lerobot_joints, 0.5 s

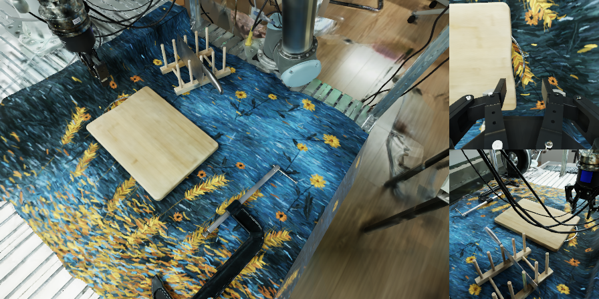R joints -40 -74 84 -98 -90 -32, 525 -297 120, 0 0 -100, -12 -99 0, 51. Camera 737 296 655, -41 -28 -87, -61 79 3
{"j1.pos": -39.8, "j2.pos": -74.4, "j3.pos": 84.0, "j4.pos": -98.1, "j5.pos": -89.7, "j6.pos": -31.7, "grip.pos": 58}

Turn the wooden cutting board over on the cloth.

{"done": true}
